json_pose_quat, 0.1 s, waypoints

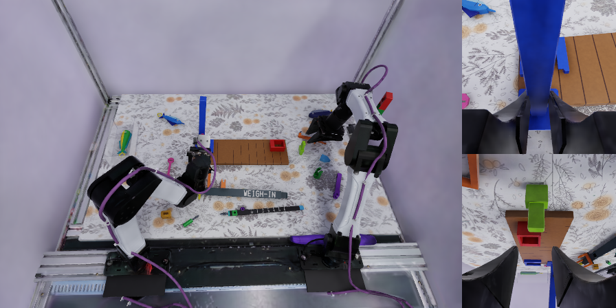R 427 -308 103, 0 26 -96, -100 1 0, 39. L 363 117 78, 96 -4 -26, -6 -99 -8, 20. Camera -199 42 899, 57 -4 -82, -3 -100 2
{"right": {"position": [0.427, -0.308, 0.103], "rotation": [0.094, -0.696, 0.706, 0.094], "gripper": 0.039}, "left": {"position": [0.363, 0.117, 0.078], "rotation": [0.015, -0.794, 0.050, -0.606], "gripper": 0.020}}

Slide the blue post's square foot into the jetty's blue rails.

{"right": {"rotation": [0.096, -0.692, 0.709, 0.099], "gripper": 0.038}, "left": {"position": [0.375, 0.109, 0.093], "rotation": [-0.011, -0.765, 0.007, -0.644], "gripper": 0.000}}
